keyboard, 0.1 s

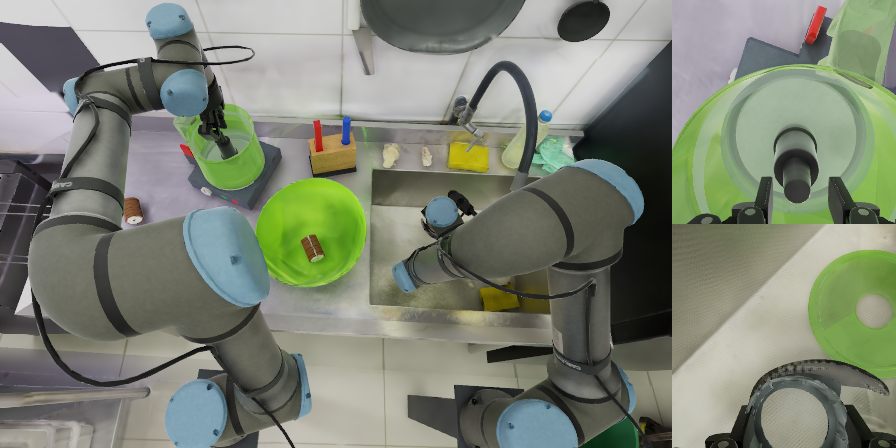R 338 1124 463, 28 93 24, 65 0 -76, 59. L -288 776 580, 0 100 0, 6 0 100, 40. Camera 1223, 0 92 39, 100 0 0

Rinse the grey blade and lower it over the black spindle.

R> d3 r13 s8 q7 x40 L> d4 r19 s8 e3 z40
